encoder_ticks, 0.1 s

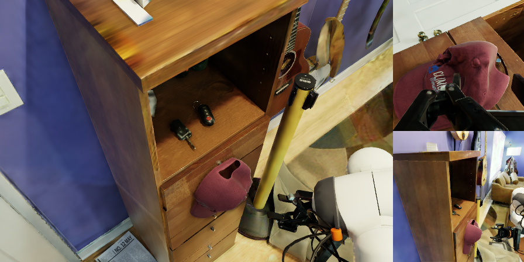R joints -15 50 -34 -130 94 47 -61, 434 -101 -171, 58 76 29, 15 -45 88, 63. Camera 220 293 764, 48 -30 -83, -53 -85 1
1877,2615,1663,573,3117,2580,1351,63

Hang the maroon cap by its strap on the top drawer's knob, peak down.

1865,2636,1666,591,3113,2556,1344,62
